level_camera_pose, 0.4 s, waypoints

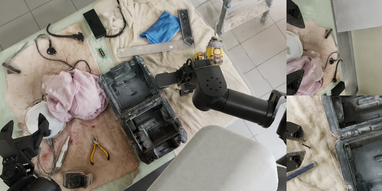R 151 1055 234, -8 100 -1, -21 -1 98, 22. L -402 907 104, -21 55 81, 97 -1 25, 92. Camera 1076, 0 98 19, 100 0 0
R538764308492600499479499598022 L399727276479555581597499525092

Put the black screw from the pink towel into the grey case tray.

R537767308491600499478499598022
